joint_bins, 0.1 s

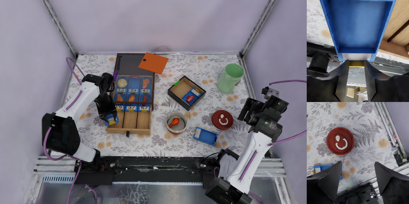R joints -36 44 53 -56 -7 -8, 175 -409 216, 63 -29 -72, -42 -91 0, 64. L joints -15 87 68 -76 3 -36, 197 229 139, -7 -2 -100, 37 -93 -1, 29. Camera -174 -3 966, 49 3 -87, 1 -100 -2

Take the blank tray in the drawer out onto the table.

128 128 128 128 128 128 188 136 127 125 130 128 131 0
